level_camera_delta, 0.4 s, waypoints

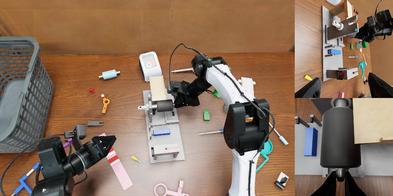R 115 768 388, -54 82 -16, -7 14 99, 11. L -137 663 196, 63 45 63, 54 -84 5, 60. Camera 866, -1 88 48, 100 1 0

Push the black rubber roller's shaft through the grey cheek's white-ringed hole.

R497500501499500503489 L500500500500500500499
